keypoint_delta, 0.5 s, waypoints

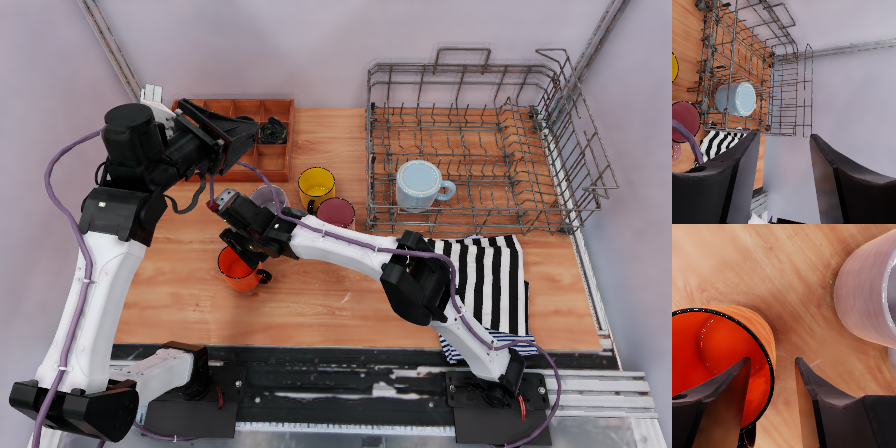R -200 880 447, -49 78 39, 61 -1 79, 35. L -155 544 489, 49 24 83, 39 -92 4, 42. Camera 948, -1 86 50, 100 2 0

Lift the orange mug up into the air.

R487516508493490509487491502 L500499500499507499502499499
